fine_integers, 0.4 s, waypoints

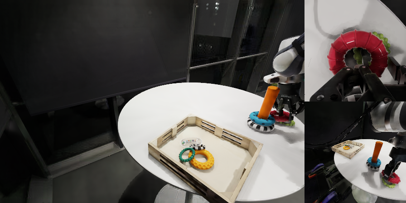R 472 -254 36, -24 -3 -97, -96 14 23, 37. Camera 283 556 444, 77 -42 -47, -50 -87 -4
47229,-25395,3643,19316,-22114,-2029,3726

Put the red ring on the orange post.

47117,-25405,3650,19281,-22131,-2055,3456
